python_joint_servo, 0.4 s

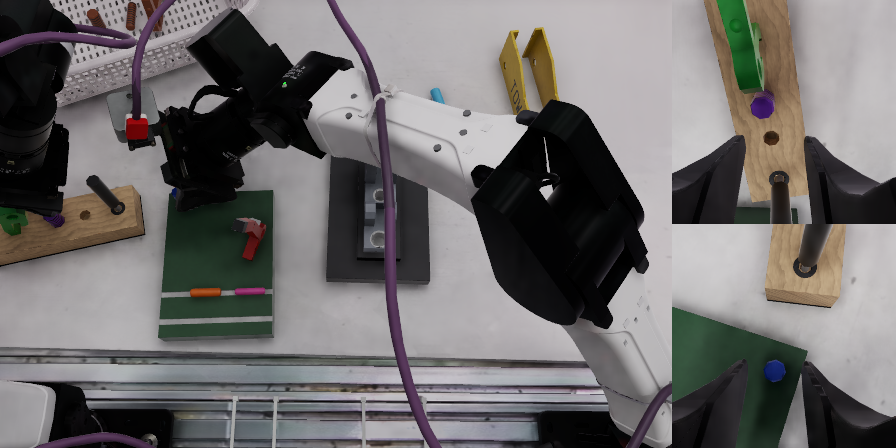R joints 51 135 108 -21 -47 -39, 275 208 73, -28 81 -51, 94 34 1, 34. L joints -2 89 66 -70 -31 -99, 261 351 98, -3 51 -86, 100 9 2, 39. Camera -3 17 690, 36 1 -93, 1 -100 -1
right.servo_j([0.889, 2.352, 1.892, -0.372, -0.823, -0.687])
right.gripper.move(0.034)
left.servo_j([-0.037, 1.557, 1.153, -1.223, -0.537, -1.724])
left.gripper.move(0.039)

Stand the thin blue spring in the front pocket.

left.servo_j([-0.029, 1.541, 1.144, -1.254, -0.557, -1.732])
left.gripper.move(0.038)
